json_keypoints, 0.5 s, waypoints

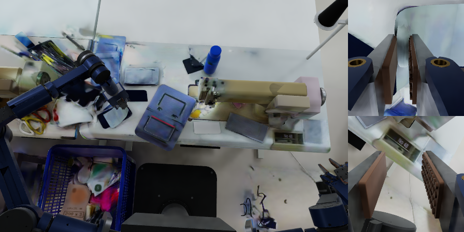R 230 -504 315, 55 0 -84, 51 -80 33, 30. L 475 265 87, -1 -4 -100, -62 78 -3, 8. Camera 144 20 1174, 26 1 -97, 5 -100 0
{"right": {"points": [164.4, -504.0, 414.9, 217.7, -483.6, 306.4, 243.0, -523.4, 322.8]}, "left": {"points": [475.8, 270.0, 206.6, 466.4, 275.9, 86.3, 484.0, 253.6, 87.2]}}

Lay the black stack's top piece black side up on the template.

{"right": {"points": [164.4, -503.9, 414.8, 217.3, -482.9, 306.1, 243.3, -523.8, 323.0]}, "left": {"points": [434.9, 317.4, 296.5, 420.2, 301.6, 177.9, 428.3, 280.5, 181.9]}}
